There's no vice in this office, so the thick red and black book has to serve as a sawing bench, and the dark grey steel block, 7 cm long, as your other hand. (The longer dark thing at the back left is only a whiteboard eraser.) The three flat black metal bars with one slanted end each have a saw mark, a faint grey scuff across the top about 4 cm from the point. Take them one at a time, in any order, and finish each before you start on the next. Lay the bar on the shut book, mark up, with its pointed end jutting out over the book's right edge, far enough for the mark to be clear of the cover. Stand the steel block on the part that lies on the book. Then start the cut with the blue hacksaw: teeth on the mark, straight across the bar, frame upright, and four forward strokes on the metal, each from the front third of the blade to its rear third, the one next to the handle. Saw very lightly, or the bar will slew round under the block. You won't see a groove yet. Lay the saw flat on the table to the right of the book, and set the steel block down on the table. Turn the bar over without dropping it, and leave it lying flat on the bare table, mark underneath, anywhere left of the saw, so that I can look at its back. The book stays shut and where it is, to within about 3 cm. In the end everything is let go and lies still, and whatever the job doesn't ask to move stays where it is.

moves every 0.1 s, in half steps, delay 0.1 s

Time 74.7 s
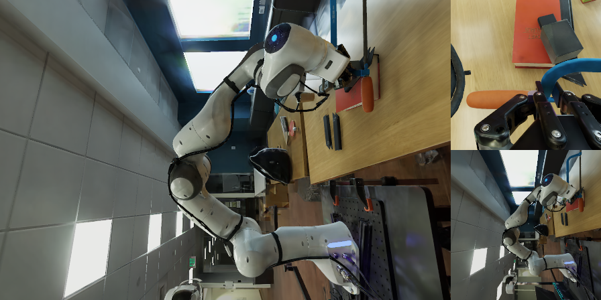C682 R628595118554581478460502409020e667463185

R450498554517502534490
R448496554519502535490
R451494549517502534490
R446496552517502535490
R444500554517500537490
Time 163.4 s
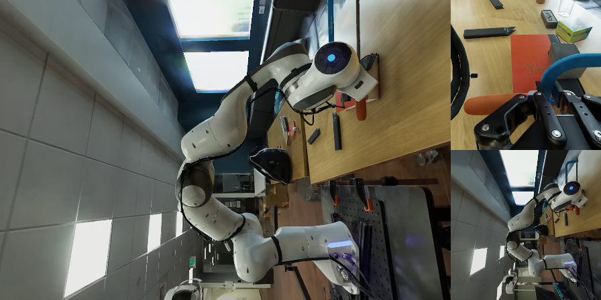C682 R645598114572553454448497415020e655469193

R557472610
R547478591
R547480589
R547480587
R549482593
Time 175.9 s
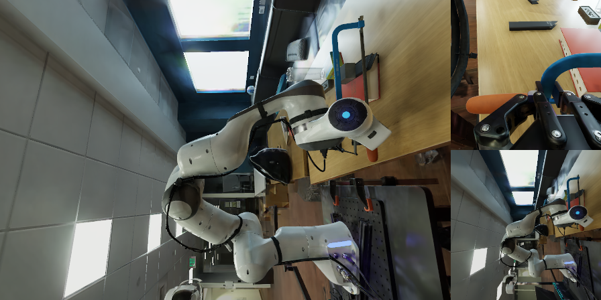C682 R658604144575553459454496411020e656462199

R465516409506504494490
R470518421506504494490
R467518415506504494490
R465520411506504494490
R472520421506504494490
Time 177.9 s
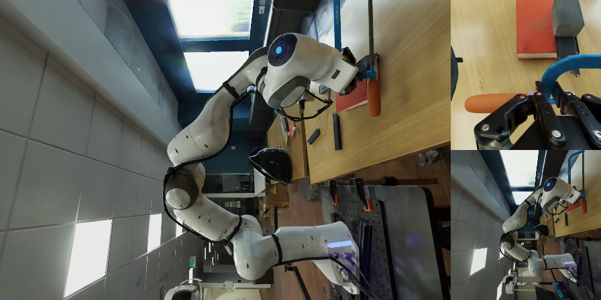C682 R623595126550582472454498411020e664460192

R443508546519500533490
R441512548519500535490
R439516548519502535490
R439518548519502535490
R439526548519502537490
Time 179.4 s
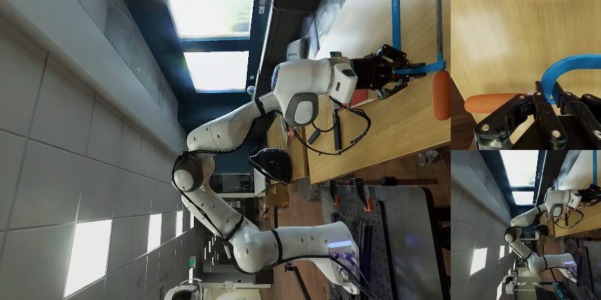C682 R599615146492600504456500410020e675466177

R482522497517500537490
R482514495513498532490
R482512495511498530490
R480510495509498530490
R478508497509500530490
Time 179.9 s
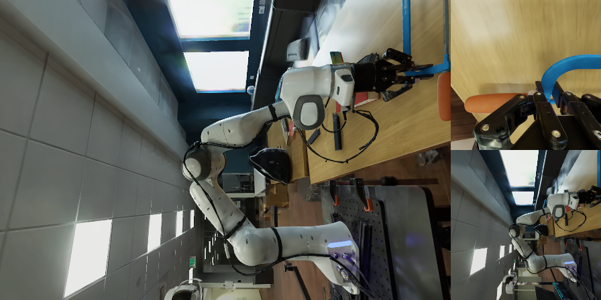C682 R600620146477596513456502410020e685473168

R478508497509498532490
R480508495511498532490
R480502493507498526490
R480496491505498520490
R476490489500498516490
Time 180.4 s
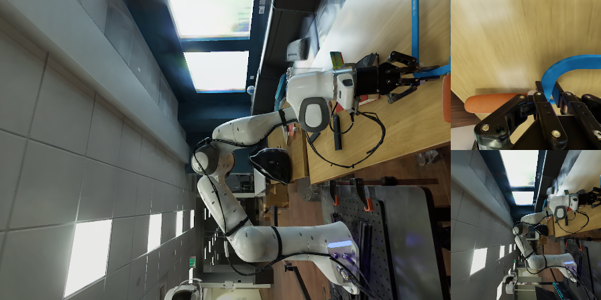C682 R601624147467592519456502410020e693480162

R474484489498498512490
R474484489498498512490
R476484489498498510490
R482488489498498508490
R490494490500498506490
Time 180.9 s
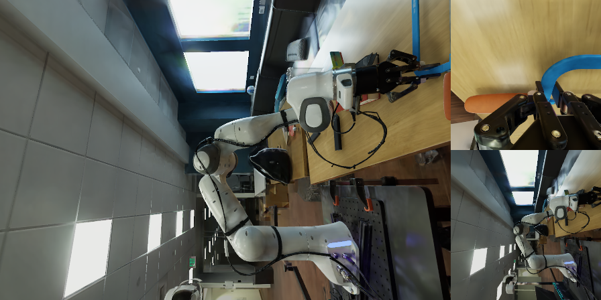C682 R598623146463591519456501410020e695482161

R496498494
hold
hold
hold
hold
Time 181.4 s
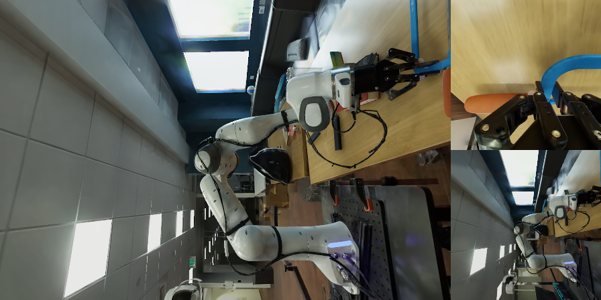C682 R598622145461590519457500410020e696483160

hold
hold
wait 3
R502506500502500506490
R502512498504500512490
R500518500509500518490
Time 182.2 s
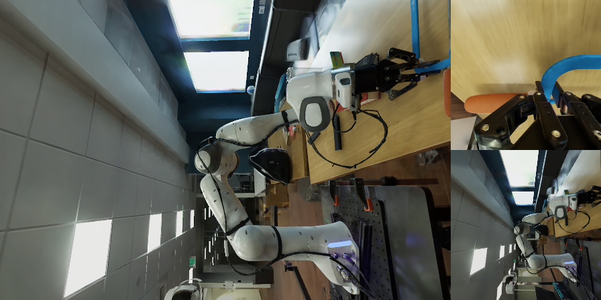C682 R597622145460590519457500410020e698484159

R500524500511498522490
R498520500511498518522
R494514500506498514522
R490506500504500508522
R492504506502500504514
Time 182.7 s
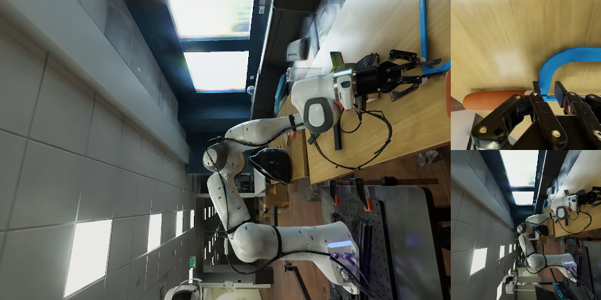C682 R598624144452585522457499410032e704491157

R498508510
R502514512
R506516512
R506514510
R506510504
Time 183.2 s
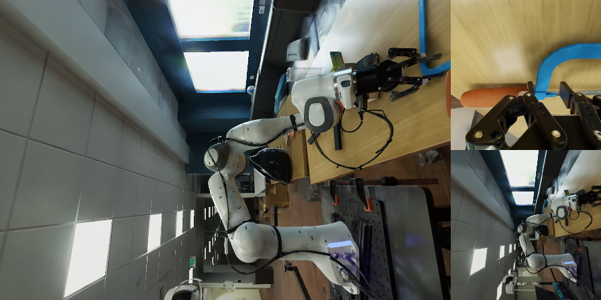C682 R597624145451584523457499410042e705492156

R506506500
R506502496
R504500494
R502454496
R502408496
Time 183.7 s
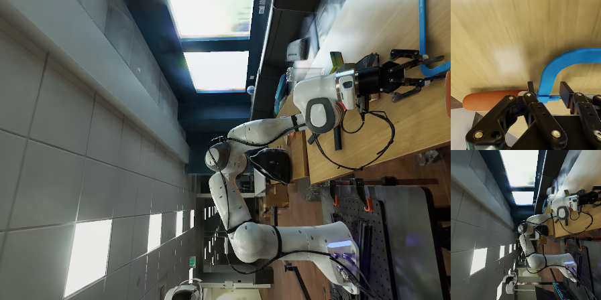C682 R597625146451584523457500410042e706492156

R512376490498500496500
R530358489500502490500
R557368480499502482511
R577382474499500476511
R587410467497498474520
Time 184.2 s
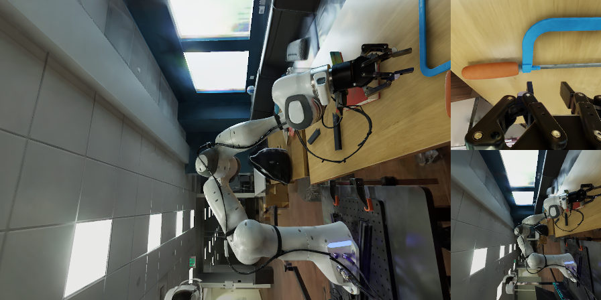C682 R597606139450584521457496410048e711481159

R591432465497498472511
R585448467497498474510
R581456466497496476512
R579460464497496476512
R579462460497496476512
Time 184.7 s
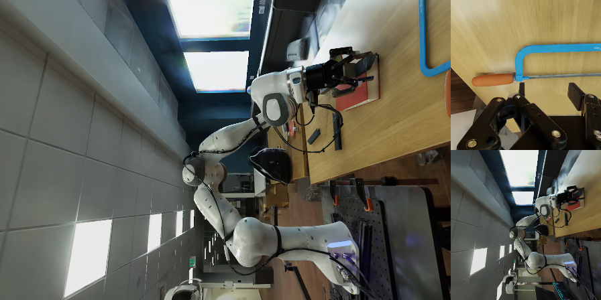C682 R611596128460590516456496410067e715468166

R561470472499498480505
R561472466499498480507
R565474460497498480507
R573474452495498478507
R578474444495498476500
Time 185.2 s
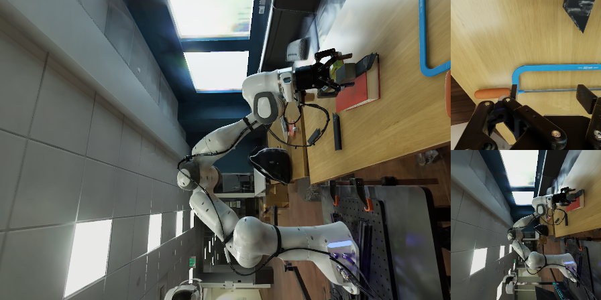C682 R621592119468594512458497409083e716462170

R582476441495500474500
R582478439493502474500
R580482438493502474505
R578486438493502474505
R574488438493502474500
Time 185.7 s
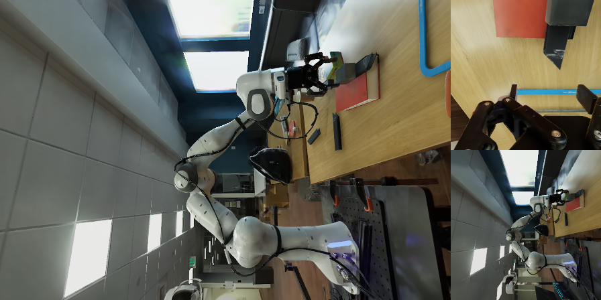C682 R636590107479597507459498409086e716459172

R551490458495502480500
R549490459495502480500
R555490456495502478500
R566490446493502476500
R551488460495502480500
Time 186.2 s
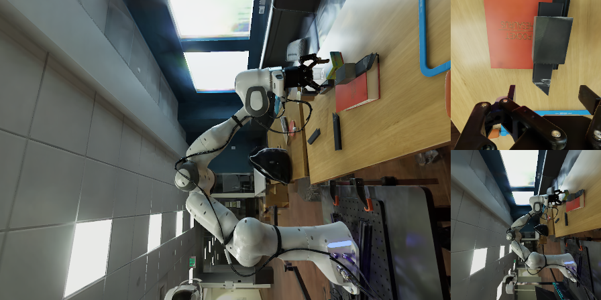C682 R647590096489599502459497409088e715459172

R545508463497502482500
R539528463497502482500
R529532469500502486500
R511554478502500490500
R500568486502500494500
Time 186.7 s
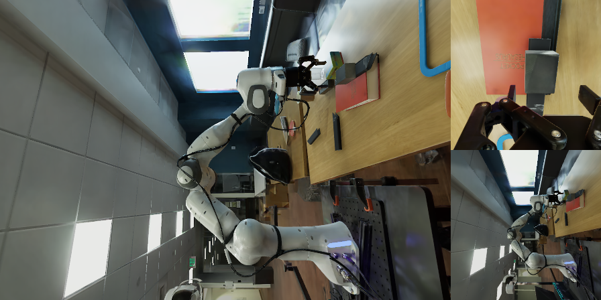C682 R656593088497600498458497409088e713462170

R492574490
R488562490
R486552490
R488540490
R490534490
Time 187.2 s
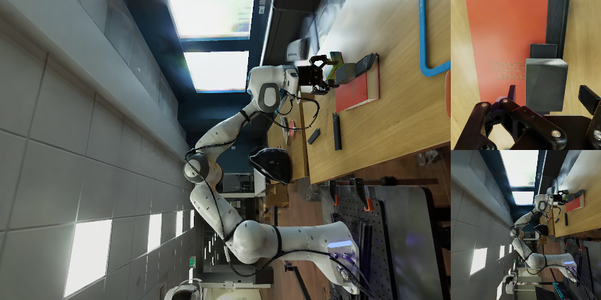C682 R657605088499600500457499410088e712469166

R490528490
R490524492
R490522492
R492514498
R494506504
